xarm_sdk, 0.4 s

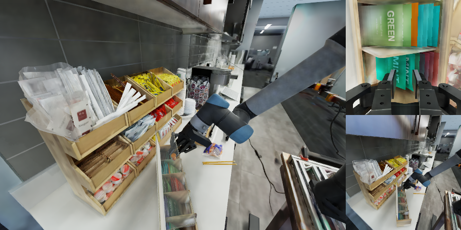R 614 158 90, 45 35 -82, 65 50 57, 22. Camera 418 536 504, 42 -77 -47, -87 -49 2
arm.set_servo_cartesian([613.6, 158.1, 90.1, 145.0, -0.4, 127.6])
arm.set_gripper_position(224)

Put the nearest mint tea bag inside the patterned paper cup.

arm.set_servo_cartesian([614.4, 159.3, 88.9, 153.5, -0.2, 127.6])
arm.set_gripper_position(227)
